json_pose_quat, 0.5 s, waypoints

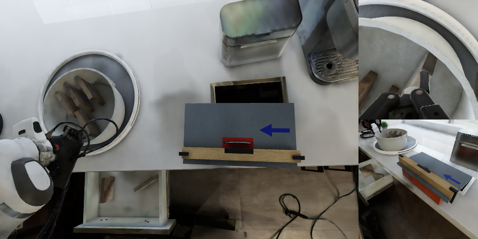R 476 284 183, 21 -1 -98, -90 39 -20, 47. Camera 456 -173 881, 17 17 -97, 9 -98 -16
{"arm": {"position": [0.476, 0.284, 0.183], "rotation": [0.088, -0.551, 0.828, -0.062], "gripper": 0.047}}

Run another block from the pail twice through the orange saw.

{"arm": {"position": [0.531, 0.306, 0.173], "rotation": [-0.027, -0.328, 0.944, -0.008], "gripper": 0.053}}
